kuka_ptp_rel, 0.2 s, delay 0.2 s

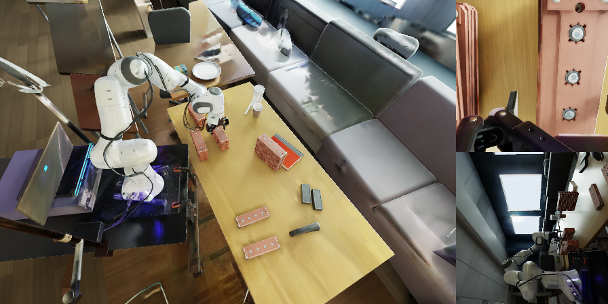R joints 93 44 -47 -124 55 142 74, 400 359 106, 0 0 -100, 93 36 0, 89. Camera 379 -481 1173, 6 53 -84, 100 -10 1

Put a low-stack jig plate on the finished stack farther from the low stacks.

PTP_REL {A1 0.01, A2 -0.09, A3 -0.06, A4 -0.08, A5 -0.03, A6 -0.01, A7 -0.05}
